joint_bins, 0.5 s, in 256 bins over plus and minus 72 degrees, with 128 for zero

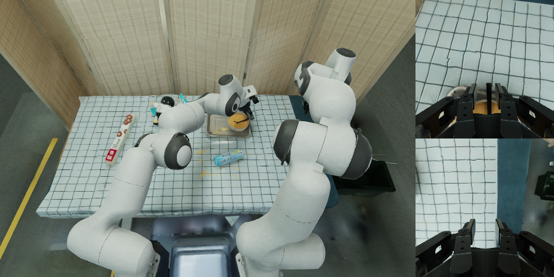R joints -9 21 -18 -99 7 118 -76, 587 -527 240, 0 0 -100, 3 -100 0, 30. L joints -18 67 -29 -57 4 139 4, 685 -279 90, 9 -49 -87, -98 -21 2, 28. Camera -110 -26 1099, 54 -1 -84, -1 -100 1

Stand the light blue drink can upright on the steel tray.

128 128 128 128 128 128 128 91 120 109 139 117 135 106 109 133
